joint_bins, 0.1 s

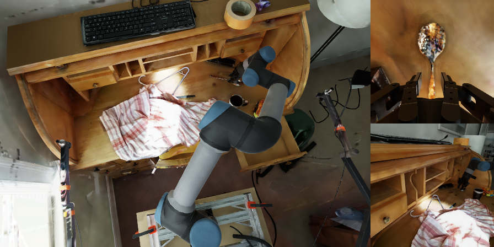R joints -226 -37 63 -112 -67 78, 706 -391 214, 23 33 -91, -82 57 0, 32. Camera 153 36 1260, 32 -9 -94, -26 -96 0

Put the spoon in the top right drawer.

128 128 128 128 128 128 95
